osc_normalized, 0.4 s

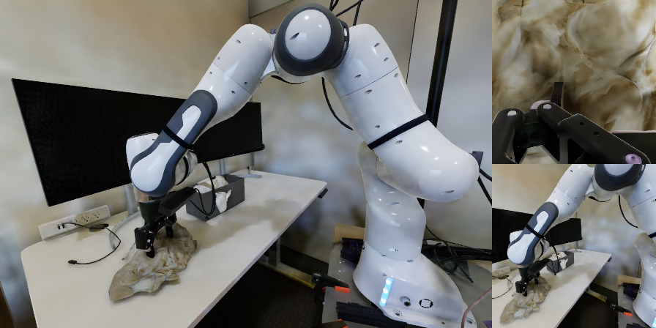R 600 184 57, 1 -3 -100, -21 98 -3, 86. Camera 121 523 430, 44 -87 -22, -89 -45 -3

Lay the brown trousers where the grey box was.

[0.006, -0.003, 0.016, -0.006, -0.001, -0.001, 0.47]
